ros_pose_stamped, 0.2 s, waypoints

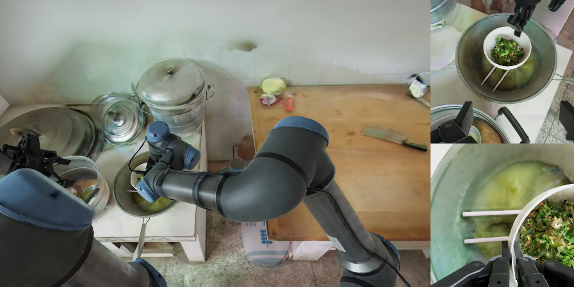R 554 205 139, 3 14 -99, 17 97 15, 6. L 478 467 346, 25 -56 -79, -91 -41 0, 88. Camera 0 7 1011, 63 -4 -77, -10 -99 -3
right_pose: {position: {x: 0.5538, y: 0.2055, z: 0.1389}, orientation: {x: 0.087, y: 0.994, z: 0.072, w: 0.009}}
right_gripper: {position: 0.0060}
left_pose: {position: {x: 0.4782, y: 0.4667, z: 0.3461}, orientation: {x: 0.793, y: -0.516, z: 0.273, w: 0.176}}
left_gripper: {position: 0.0875}

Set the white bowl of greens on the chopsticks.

right_pose: {position: {x: 0.5539, y: 0.2054, z: 0.1322}, orientation: {x: 0.087, y: 0.994, z: 0.072, w: 0.009}}
right_gripper: {position: 0.0000}
left_pose: {position: {x: 0.4781, y: 0.4670, z: 0.3459}, orientation: {x: 0.793, y: -0.516, z: 0.273, w: 0.176}}
left_gripper: {position: 0.0872}
